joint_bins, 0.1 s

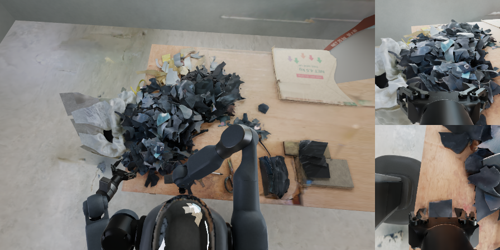R joints 38 92 -105 113 103 -42 19, 228 33 10, 0 1 -100, 99 13 0, 71. L joints 109 -80 -73 -136 -15 34 44, 307 329 166, 80 -22 -56, -26 -96 -1, 103. Camera 67 3 1241, 42 2 -91, 7 -100 1

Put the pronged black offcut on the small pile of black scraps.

128 128 128 128 128 128 128 158 128 128 128 128 128 128 128 255
